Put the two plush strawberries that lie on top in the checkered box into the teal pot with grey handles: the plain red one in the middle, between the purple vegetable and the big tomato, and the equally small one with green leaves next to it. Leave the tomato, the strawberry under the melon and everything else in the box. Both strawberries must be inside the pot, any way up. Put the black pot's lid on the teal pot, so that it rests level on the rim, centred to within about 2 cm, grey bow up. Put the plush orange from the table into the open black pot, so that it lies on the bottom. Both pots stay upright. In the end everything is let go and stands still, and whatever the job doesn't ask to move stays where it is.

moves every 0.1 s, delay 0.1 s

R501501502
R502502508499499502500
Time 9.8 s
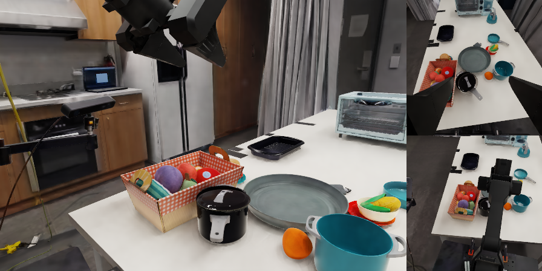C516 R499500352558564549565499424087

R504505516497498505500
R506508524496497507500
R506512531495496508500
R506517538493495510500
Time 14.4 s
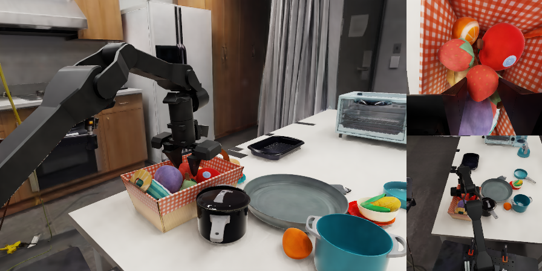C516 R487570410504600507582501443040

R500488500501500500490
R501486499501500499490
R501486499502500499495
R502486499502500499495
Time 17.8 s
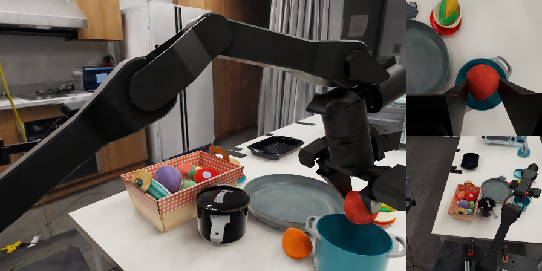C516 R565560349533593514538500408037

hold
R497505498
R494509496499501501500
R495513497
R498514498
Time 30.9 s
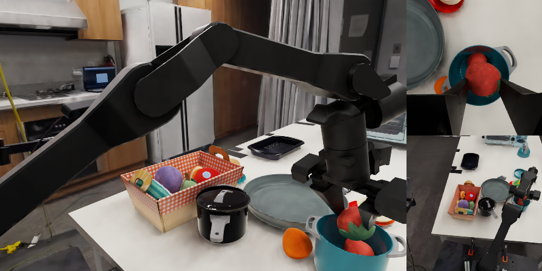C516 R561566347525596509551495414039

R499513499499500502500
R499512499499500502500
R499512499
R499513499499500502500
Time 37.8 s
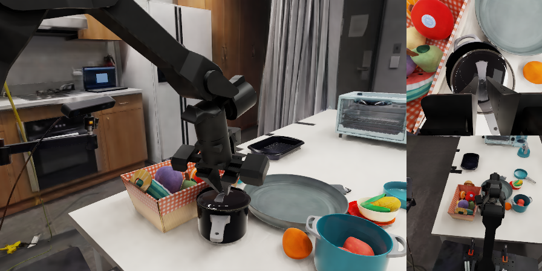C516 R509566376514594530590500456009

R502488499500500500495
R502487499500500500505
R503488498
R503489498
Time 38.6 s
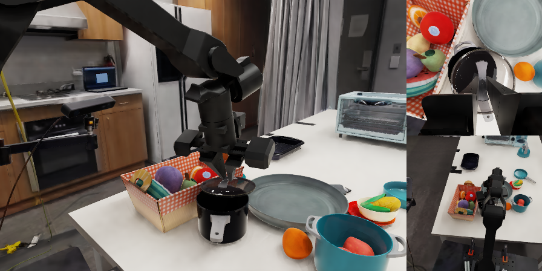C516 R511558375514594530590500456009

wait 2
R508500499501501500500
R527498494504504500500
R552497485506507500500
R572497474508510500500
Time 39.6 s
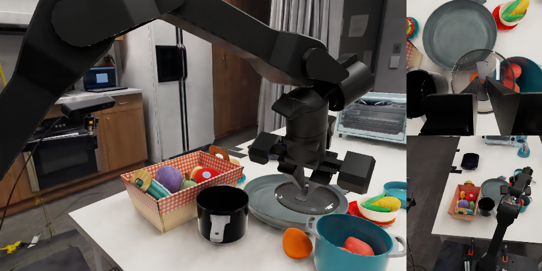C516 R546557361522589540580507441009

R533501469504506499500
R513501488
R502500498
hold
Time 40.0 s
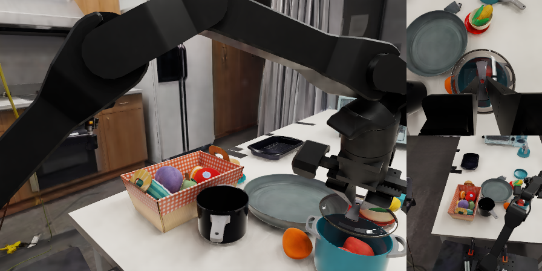C516 R561557347527586544575510434009

hold
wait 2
R501506500498500501500
R501513500496500503500
R501510499496500502500
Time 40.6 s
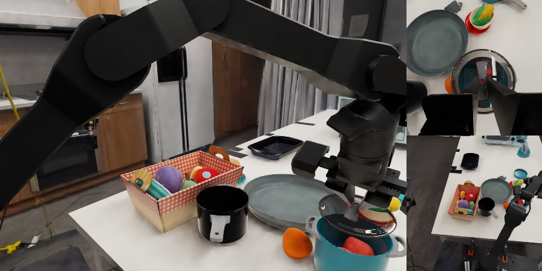C516 R561558348527586544575510434009

R501509499496500502500
R501510499496500502500
R501509500496500502500
R500508500
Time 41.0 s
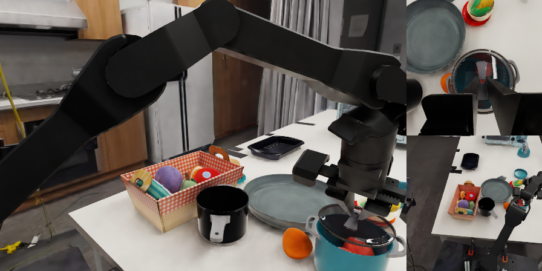C516 R562563347523590538575509434009

R500507500
R500507499
R500505499
R500502500
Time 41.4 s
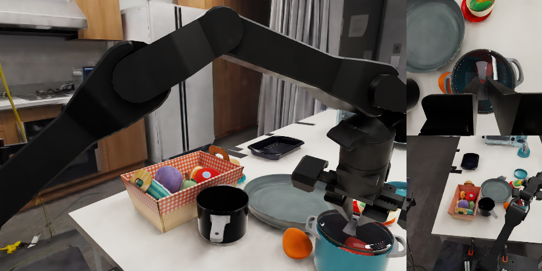C516 R561565348523590537575508434009

hold
R500501500500500500528
R500500500500500500528
R500500500500500500517
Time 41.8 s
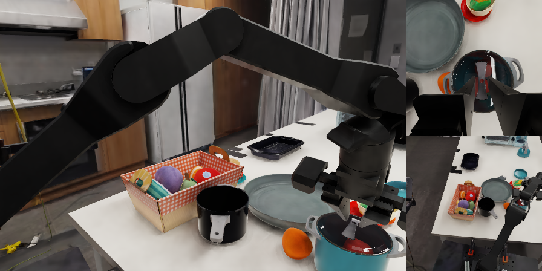C516 R561565347523590537575508434028

hold
R500497500
R500495500
R500493500499499500508
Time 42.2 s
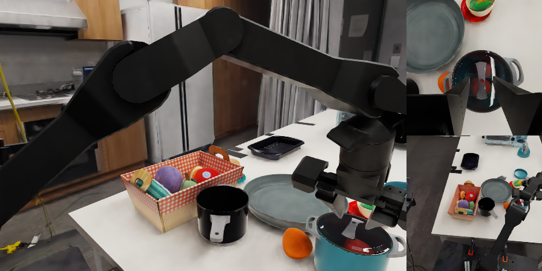C516 R561565347523590537575508434036

R500490500499497499508
R499489500498493497519
R499490501497490496513
R498489502497489495522
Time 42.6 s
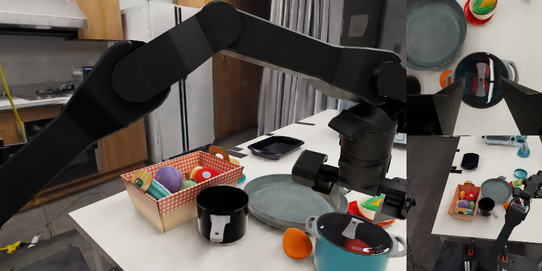C516 R561561347522590536579505439056

R498490502497489495513
R498495502498493497506
R499498501
hold
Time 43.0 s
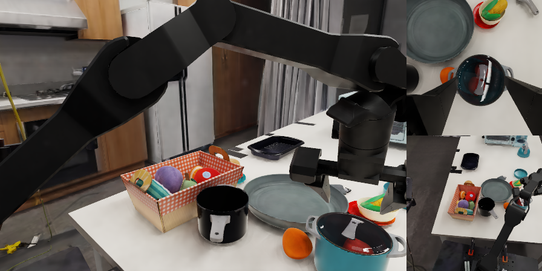C516 R561558348523590536586499449073

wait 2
R499500501499499500500
R498502502497496499500
R496502505495490497500
R493503508492485496500
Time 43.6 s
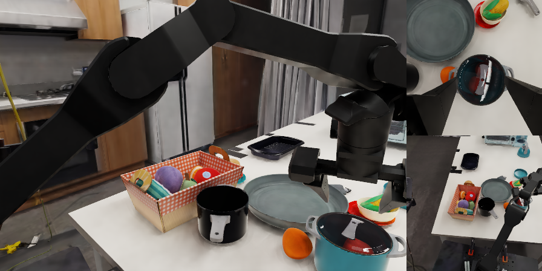C516 R560558349522591535588497452073

R490504510490481495500
R489503511489477494500
R487504512488474494500
R486504512487472494500
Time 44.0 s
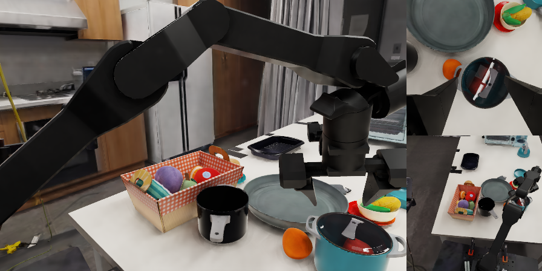C516 R556560352519594529597486480073

R485504513486470494500
R485504512486469494500
R485502512486469495500
R485502511487470496500
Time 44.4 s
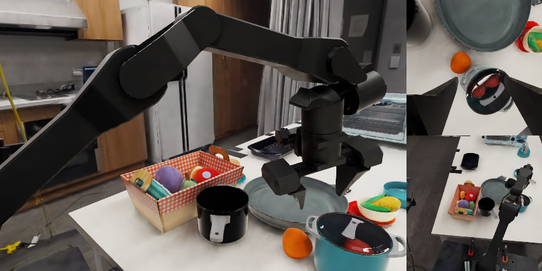C516 R549561357516597520595479524073

R486502509488471496500
R488502508489474496500
R489501507490477497500
R491500506492481498500
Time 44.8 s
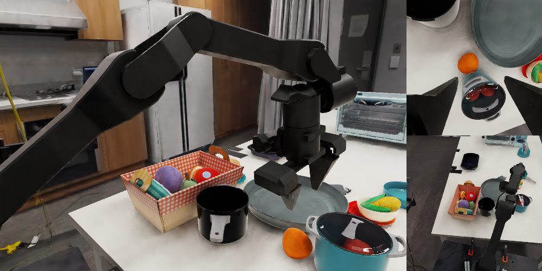C516 R544562360515598511577482562073

R493499505495485499500
R496500503497491500500
R499500502498496500500
hold
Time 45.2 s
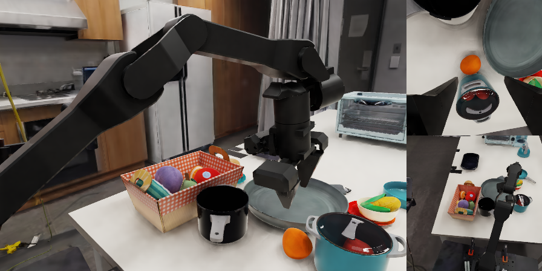C516 R541562362514599507564486575073

hold
hold
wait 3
R502504497
R504508495
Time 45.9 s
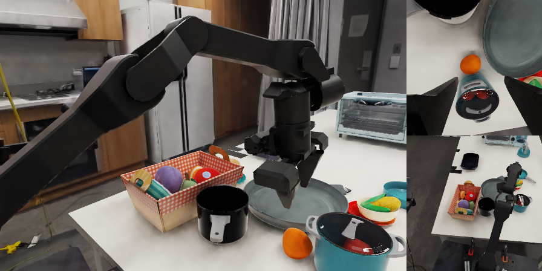C516 R541562362514599507564486575073

R503512495499501501500
R502512496499501502500
R501513498
R501513499499500502500
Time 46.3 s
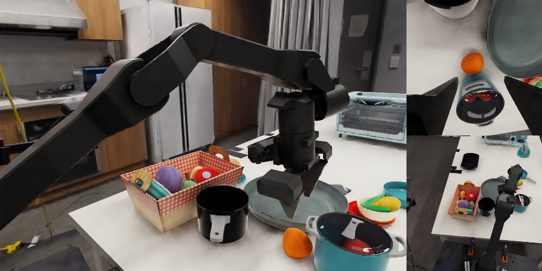C516 R543566360512599505565488575073

R501513499
R500514499499500502500
R500514500
R500514500499500502500
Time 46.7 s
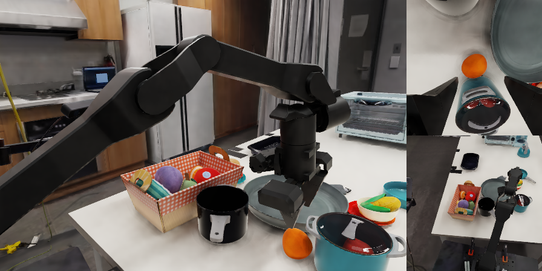C516 R543572359510599504565490575073

R500514500
R500513500499501502500
R499513499
R499514499
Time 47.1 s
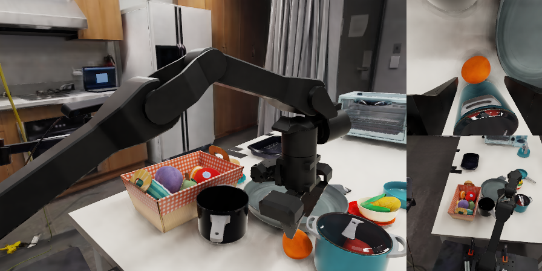C516 R543577359508600503566493575073

R500514500499500501500
R500514500
R500511500
R500510500499500501500
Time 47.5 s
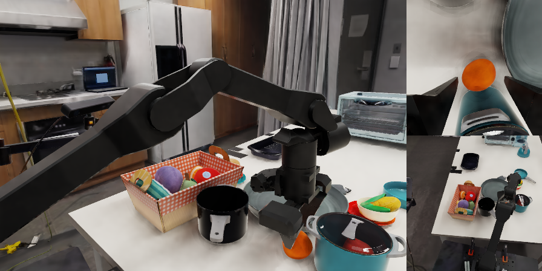C516 R542582359507600502566494575073

R500507500
R499505500
R499502500500500501495
R499501501500500501495
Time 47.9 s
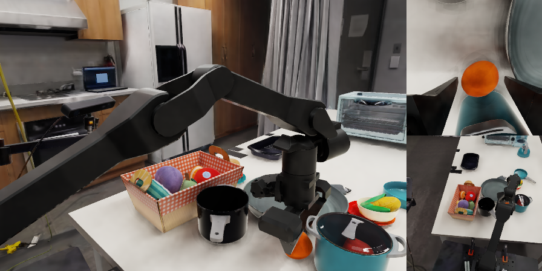C516 R542585359506600501566495575073

R500499501500500500490
R500499500500500500490
R500500499500500500490
R500500500500500500490
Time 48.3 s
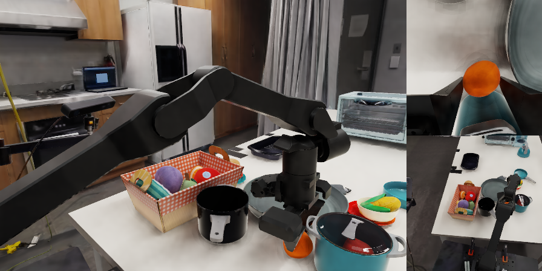C516 R543585359506600501566496575055

R498499501500500500495
R497497503500500500490
R493496505500500500490
R491494507500500500490
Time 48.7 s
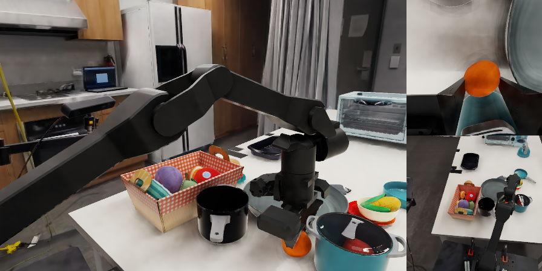C516 R542584359505600501566496575046

R492490505500500500490
R494489504500500500495
R497487503500500500495
R497487501500500500495
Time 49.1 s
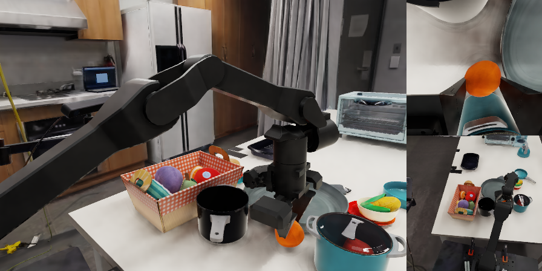C516 R539581362506600501566495575044

R498486501500500500505
R499486501
R499486500501500499500
R500486500
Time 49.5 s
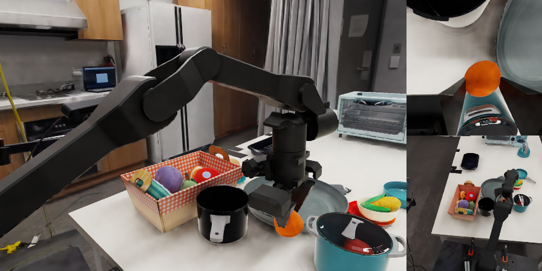C516 R538575362506600501566495575045

R500487501501500498500
R500486500
R499487500501500499500
R500486500502500498500
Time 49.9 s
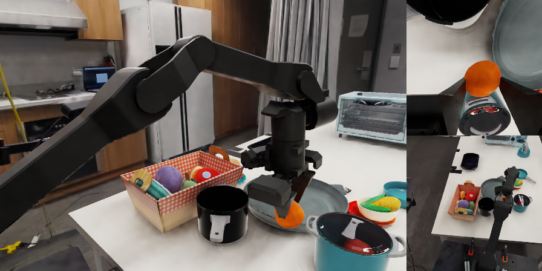C516 R538570362508600502566493575045

R500486500
R500487500501500498500
R500486500
R499487500501500498500
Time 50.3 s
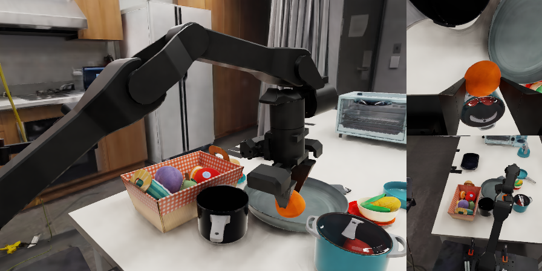C516 R539564362510599504566490575045

R500491500
R500497500
hold
hold
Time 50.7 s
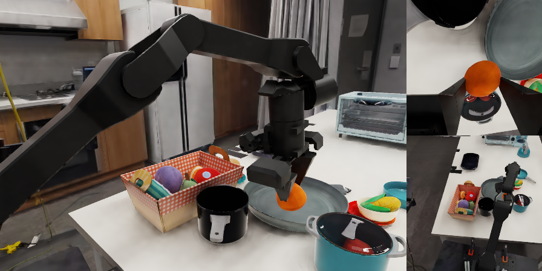C516 R539561362512599505566488575045

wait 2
R481502513499500503500
R440503537496500509500
R406503551493500513500
R416502540493500510500
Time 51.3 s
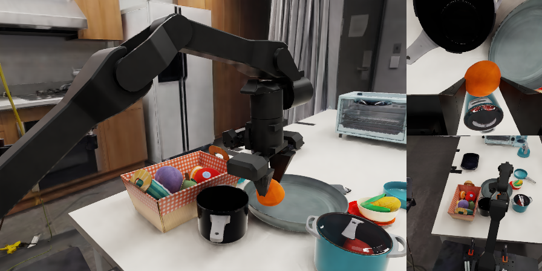C516 R524562371506600501566495575045

R459501516496500505500
R494500501
R502499498
hold
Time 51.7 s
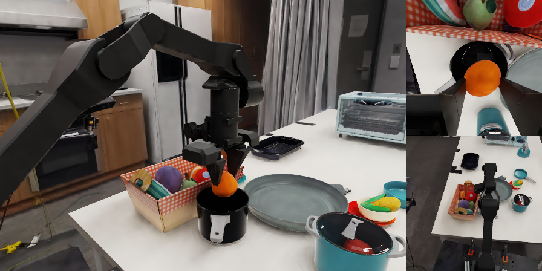C516 R508562378499600496567504574045

hold
hold
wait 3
R500506500
R500511499
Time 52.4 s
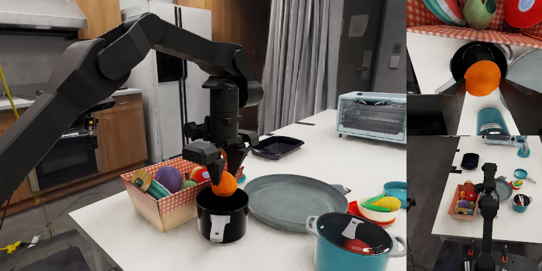C516 R508562378499600496566504575045

R500515499
R500515499
R500514500
R500514500
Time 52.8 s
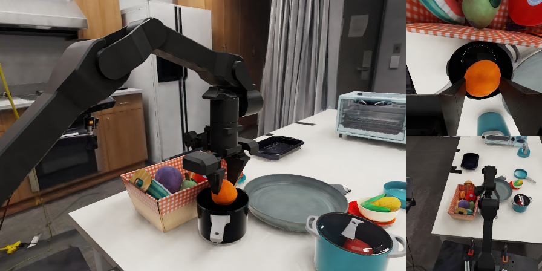C516 R508567378499600496566504575045

R500514500
R500514500
R500514500
R500514500
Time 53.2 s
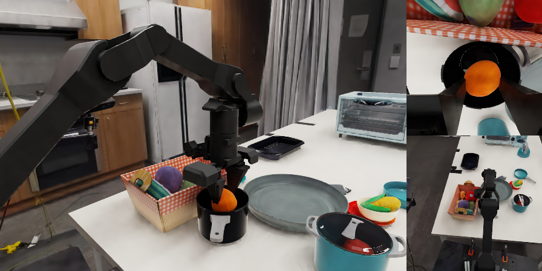C516 R508573378499600496566504575045

R500514500
R500515499
R500513499
R500510500
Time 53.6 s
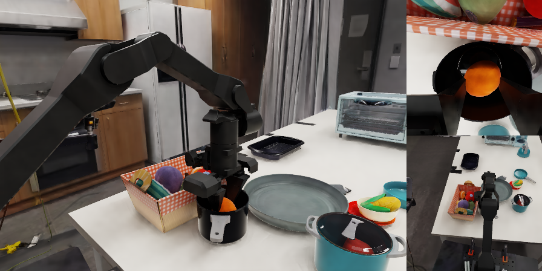C516 R508578377499600496566504575045

R500507500
R500505500
R500503500500500500518
R500501500501500500518
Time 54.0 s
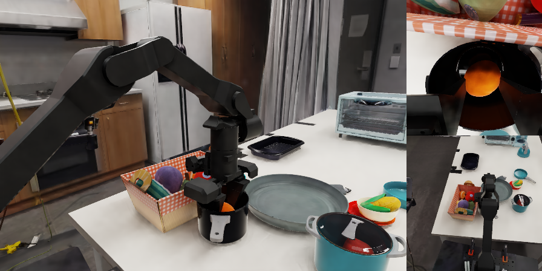C516 R508581377499600496566504575045

R500500499500500500510
hold
R500497501
R500495501
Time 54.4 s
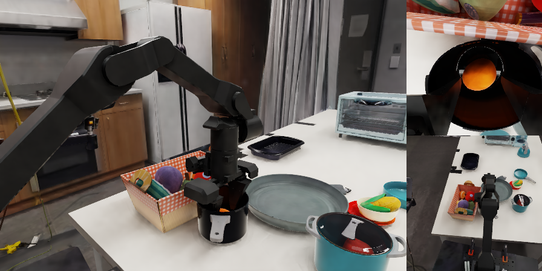C516 R508581377499600496567504575063

R500491500
R500488499
R500486499
R500486499
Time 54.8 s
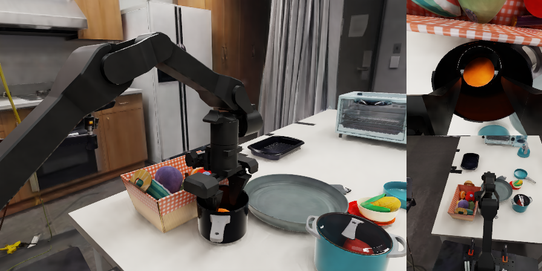C516 R508577377499600496566504575063

R500486500
R499487500
R499487499
R500487499
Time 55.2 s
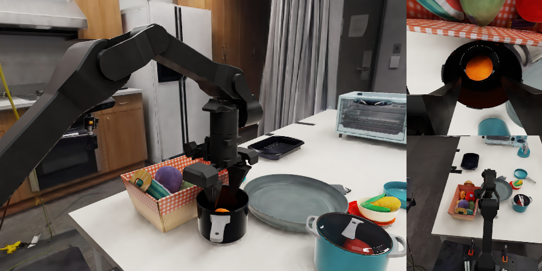C516 R508572377499600496566504575063

R500486499
R499486499
R498486499501500500509
R498486498500500500509
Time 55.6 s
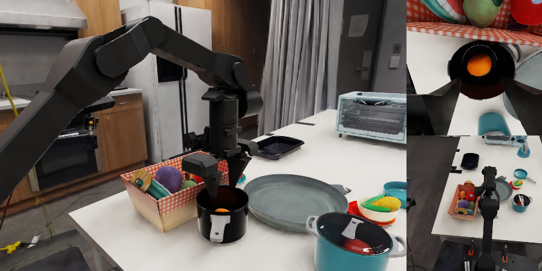C516 R508567377499600496566504575063

R499487498500500500512
R499487498500500500506
R498487497500500500511
R498487498500500500506
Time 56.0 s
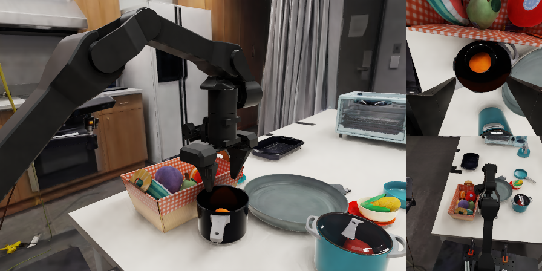C516 R507561376499600496566504575080

R498486498
R498486497
R499492498
R499498499
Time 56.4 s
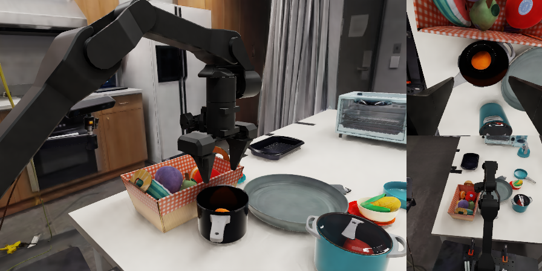C516 R507557376499600496566504575086

hold
hold
hold
hold
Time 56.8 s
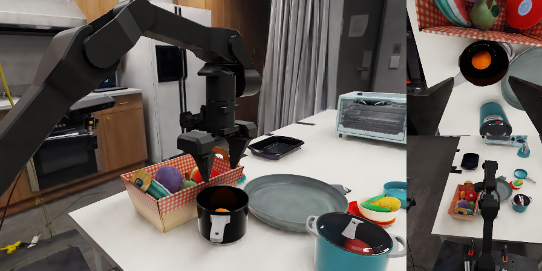C516 R506556376499600496566504575086

hold
hold
hold
hold
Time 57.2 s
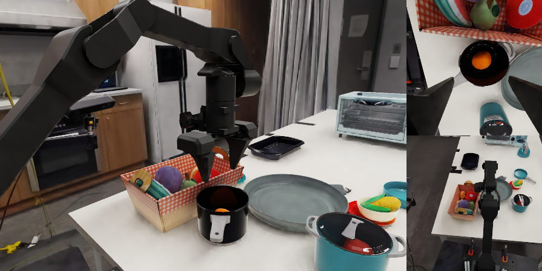C516 R506556375499600496566504575086

hold
hold
hold
hold
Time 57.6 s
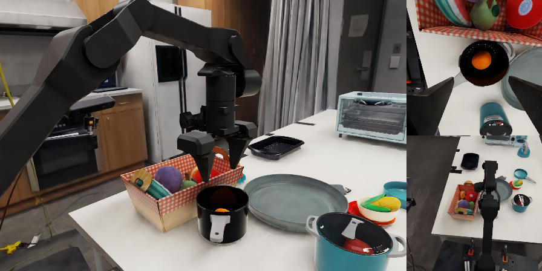C516 R506556375499600496566504575086

done
